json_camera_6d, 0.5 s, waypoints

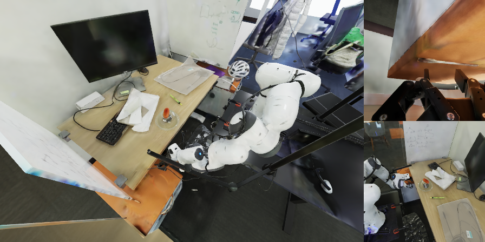R -170 277 915, -78 29 56, -9 83 -55, 48. Camera 801, 0 -57 -82
{"arm": {"position": [-0.170, 0.277, 0.915], "rotation": [0.624, 0.477, 0.619, -0.091, 0.831, -0.549], "gripper": 0.048}}

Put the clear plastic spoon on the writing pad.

{"arm": {"position": [-0.215, 0.290, 0.944], "rotation": [0.629, 0.501, 0.595, -0.112, 0.815, -0.568], "gripper": 0.031}}
